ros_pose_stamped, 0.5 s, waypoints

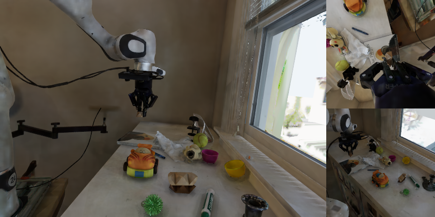R 436 234 123, 2 0 -100, -81 59 -2, 21. Camera 329 -562 266, 24 96 -14, 97 -23 8
pose: {position: {x: 0.4364, y: 0.2343, z: 0.1233}, orientation: {x: -0.451, y: 0.892, z: -0.005, w: 0.007}}
gripper: {position: 0.0208}

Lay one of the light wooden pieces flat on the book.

pose: {position: {x: 0.4396, y: 0.2733, z: 0.0801}, orientation: {x: -0.438, y: 0.899, z: -0.001, w: 0.002}}
gripper: {position: 0.0000}
